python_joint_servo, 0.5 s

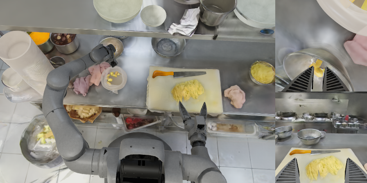R joints -127 4 9 -164 5 -17 7, 343 -261 212, 94 0 -35, 0 -100 1, 119. L joints -35 38 116 -72 26 1 -34, 746 232 49, 57 0 -82, -47 82 -33, 26. Camera -47 6 1294, 38 2 -93, 6 -100 0
right.servo_j([-2.219, 0.071, 0.154, -2.855, 0.080, -0.299, 0.119])
right.gripper.move(0.119)
left.servo_j([-0.603, 0.660, 2.032, -1.248, 0.461, 0.018, -0.598])
left.gripper.move(0.026)

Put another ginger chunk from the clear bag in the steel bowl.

left.servo_j([-0.682, 0.770, 1.911, -1.688, 0.263, 0.527, -1.026])
left.gripper.move(0.027)
